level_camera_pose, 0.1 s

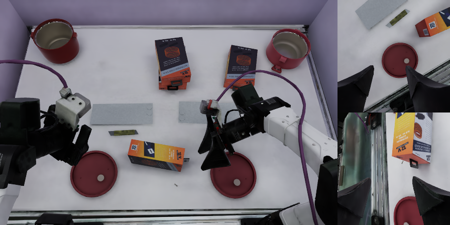R 109 728 197, -88 37 -29, 3 66 75, 76. L -227 655 218, 34 78 53, 84 0 -54, 62. Camera 854, 2 91 42, 100 -2 0
R527682299412537471503566575076 L443664305534578553584500446062

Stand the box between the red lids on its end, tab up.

R520676302412547495508525596081
